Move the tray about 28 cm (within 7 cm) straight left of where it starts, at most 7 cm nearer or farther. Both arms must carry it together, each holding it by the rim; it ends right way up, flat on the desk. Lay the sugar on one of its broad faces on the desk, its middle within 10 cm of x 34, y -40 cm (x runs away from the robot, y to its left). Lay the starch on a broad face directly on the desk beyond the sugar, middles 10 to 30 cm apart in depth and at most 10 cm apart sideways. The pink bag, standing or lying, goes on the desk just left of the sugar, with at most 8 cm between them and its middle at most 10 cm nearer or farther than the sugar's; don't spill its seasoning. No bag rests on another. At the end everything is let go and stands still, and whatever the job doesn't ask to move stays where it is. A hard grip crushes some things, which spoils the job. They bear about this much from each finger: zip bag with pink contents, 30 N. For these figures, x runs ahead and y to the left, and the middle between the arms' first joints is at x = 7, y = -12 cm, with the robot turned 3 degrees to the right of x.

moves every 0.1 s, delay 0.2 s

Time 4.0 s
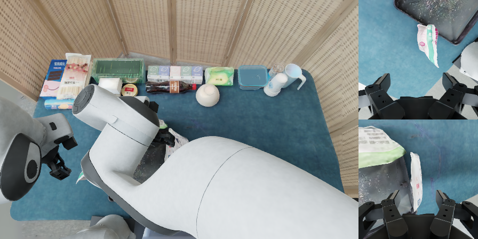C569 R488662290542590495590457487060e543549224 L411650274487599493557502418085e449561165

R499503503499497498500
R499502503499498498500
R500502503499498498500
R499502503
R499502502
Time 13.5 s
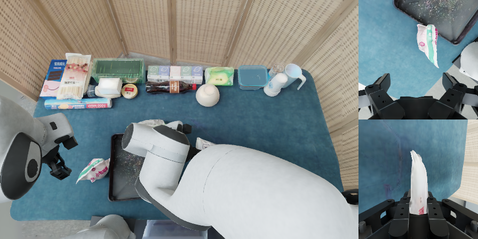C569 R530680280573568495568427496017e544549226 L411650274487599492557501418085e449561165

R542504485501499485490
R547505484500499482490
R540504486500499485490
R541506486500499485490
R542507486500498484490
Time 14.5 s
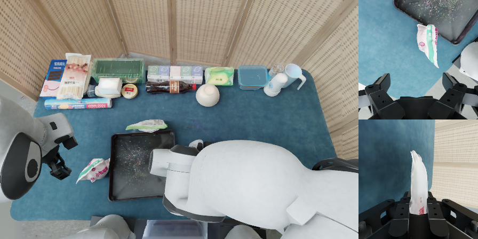C569 R558687270591541497541409500017e542554236 L411650274487599492557501418085e449561165

R515514496501500495490
R513513497501500496490
R511511498501500497490
R509510499
R508509499
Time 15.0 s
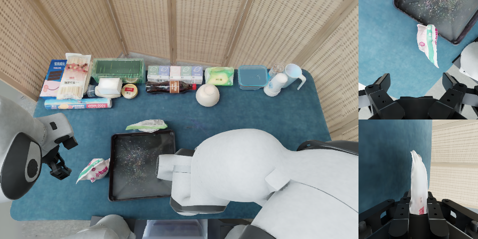C569 R563692268593536497536407500017e540557242 L411650274487599492557501418085e449561165

R507509499
R507509499501500498490
R506507499
R505505499
R503503500
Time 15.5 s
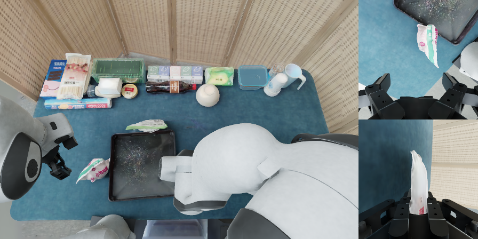C569 R565695268594535498535406500017e539559246 L411650274487599492557501418085e449561165

R502501501
hold
R502500501
R502500500
hold
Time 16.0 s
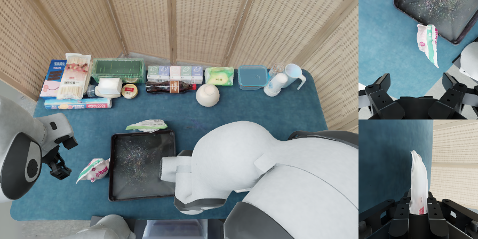C569 R565695268594535498535406500017e539560247 L411650274487599492557501418085e449561165

hold
hold
hold
hold
hold
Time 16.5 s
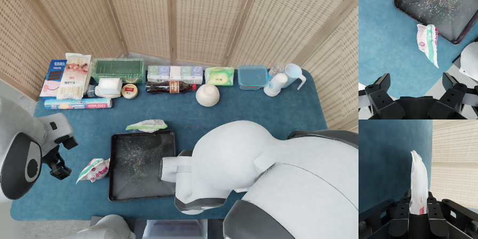C569 R566696268594534498534406500017e539560247 L411650274487599492557501418085e449561165

R501499500500500500531
R501499500500500500531
R501499500500500500531
R499501500500500501521
R498502500500500501512
R498502500
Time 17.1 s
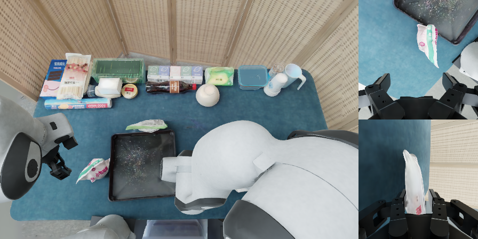C569 R566695268594533498533406500045e539560247 L411650274487599492557501418085e449561165

R498502500
R498502500
R498502500
R498502500
R498502499
R499502499
R499502499
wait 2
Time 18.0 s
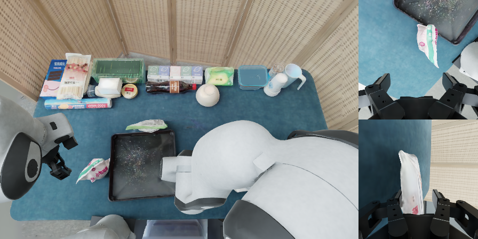C569 R566695268594534498534406499048e539560247 L411650274487599492557501418085e449561165

R488501499
R476502500
R465502500
R459502498
R457496498502504501500
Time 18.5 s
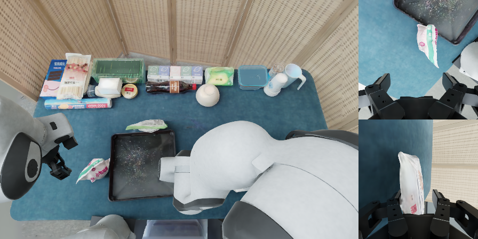C569 R562696269593536500536407499048e538561247 L411650274487599492557501418085e449561165

R456491499504507502500
R460480501508511507500
R465471503512515510500
R468463505515517513500
R470459506516517515500
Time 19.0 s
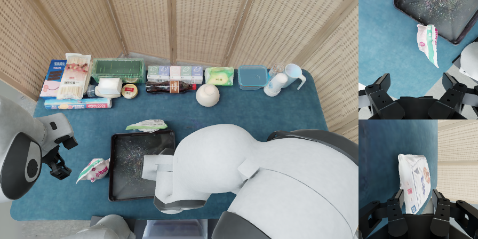C569 R546695270591542496542410491048e536560244 L411650274487599492557501418085e449561165

R469460507517517517500
R469463507517517518500
R468467507517517518500
R467470508517518518500
R466472509517518518500
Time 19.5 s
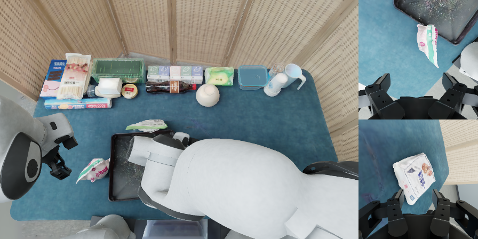C569 R532681274578562490554426461048e542551230 L411650274487599492557501418085e449561165

R465473509516518518500
R464473510516517518500
R464474510516517518500
R464474510516517518500 Le495501498
R464474510516517518500 Le494501498
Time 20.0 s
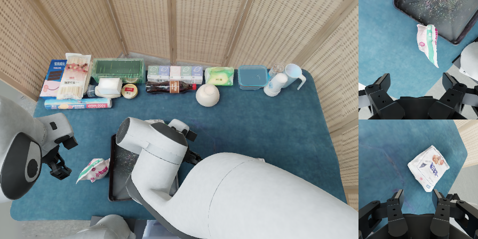C569 R518672279560579492558450436048e547547218 L411650274487599492557501418085e449561165

R464473510516517518500
R464473510517517518500
R464474511517517518500
R464474511516517517500
R464476511516517517500
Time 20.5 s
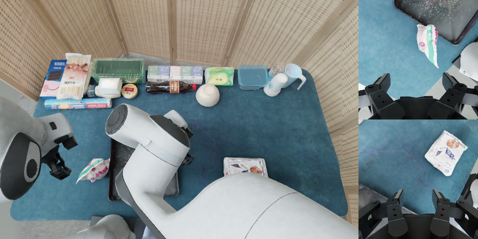C569 R505664284542591499552475418048e550545210 L411650274488599493557501418085e449561165

R464478512516517518500
R463482513516517518500
R464484514516517518500
R465489515516517518500
R466493516515517518500
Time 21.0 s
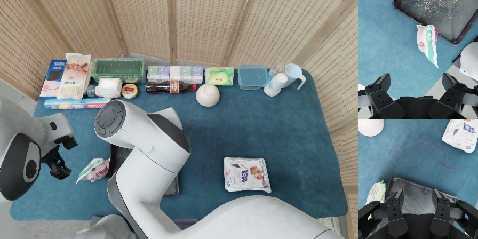C569 R489656291521596515535507406048e552545205 L411650274487599492557501418085e447561165

R470499517515516516500 L510509499
R476503517513514514500 L519516498
R480507517512511511500 L526521497
R488508512507508507500 L523520497
R490508511506506506500 L522520498
